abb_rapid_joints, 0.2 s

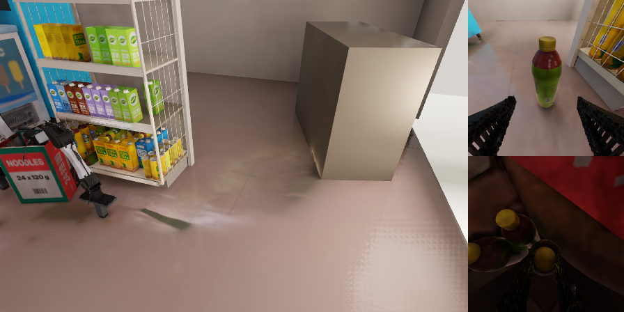R joints 80 116 89 -23 10 12, 122 105 124, 28 59 -75, 90 -43 0, 32. L joints -14 99 19 58 0 1, 377 323 69, 90 -23 -38, -25 -97 0, 93. Camera -907 -1571 1074, 80 27 -53, 32 -95 0
T_ROB_R: MoveAbsJ [80.3,116.3,89.4,-22.7,10.1,11.6], vmax, fine, tool0;
T_ROB_R: g_MoveTo 31.7;
T_ROB_L: MoveAbsJ [-13.7,98.8,19.4,57.5,0.0,0.9], vmax, fine, tool0;
T_ROB_L: g_MoveTo 93.5;

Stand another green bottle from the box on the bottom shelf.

T_ROB_R: MoveAbsJ [80.4,116.2,89.5,-22.9,10.2,11.7], vmax, fine, tool0;
T_ROB_R: g_MoveTo 21.0;
T_ROB_L: g_MoveTo 94.0;
